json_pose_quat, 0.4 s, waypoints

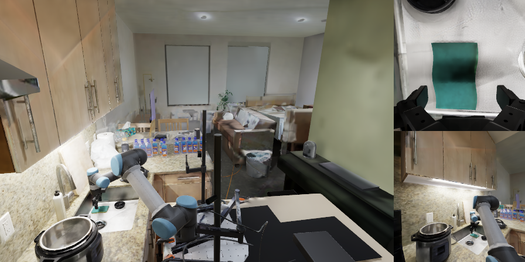R 632 -465 65, 0 -6 -100, 1 100 -6, 85. Camera 91 998 1042, -14 -95 -28, -99 15 0
{"arm": {"position": [0.632, -0.465, 0.065], "rotation": [0.001, -0.004, -0.999, 0.032], "gripper": 0.085}}

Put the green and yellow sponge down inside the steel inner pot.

{"arm": {"position": [0.628, -0.479, 0.015], "rotation": [-0.001, -0.003, -1.000, -0.001]}}
